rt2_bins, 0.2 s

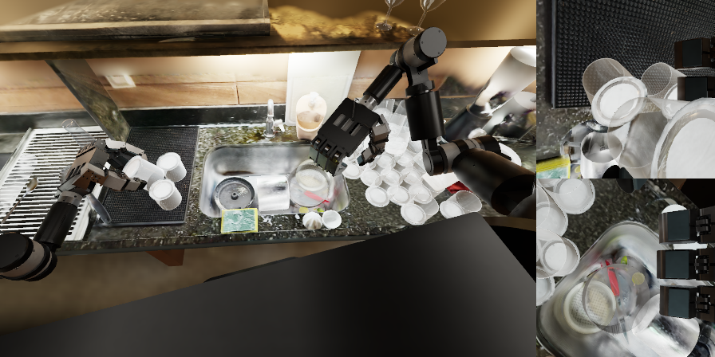R 377 -353 212, 10 -41 -91, -18 -91 38, 34, tips -112 -66 130, -103 -104 130, -79 -123 129, -56 -142 123. L 500 260 192, -11 -56 -82, 88 33 -35, 56, tips -107 55 138, -133 142 133, -94 145 135, -66 157 127. Base. Head -14 57. Camera 40 -17 767, 53 -13 -84, -24 -97 0

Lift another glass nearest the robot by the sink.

0 126 122 124 128 128 130 181 128 128 128 128 128 128 128 128 128 128 128 128 129 135 127 137 126 131 134 128 128 128 128 128 128 128 128 128 128 128 128 128 128 128 128 128
